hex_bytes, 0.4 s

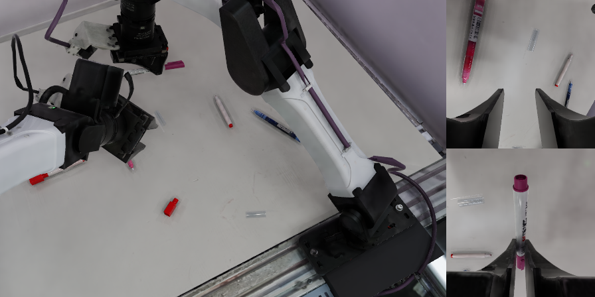R -141 639 561, -19 98 -6, -37 -2 93, 9. L -148 643 408, 8 80 59, 55 -53 65, 38. Camera 718, 0 86 50, 100 0 0

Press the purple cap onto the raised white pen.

6819008BC7C66F2709FFF8078037FE7FD7FF7F78DD
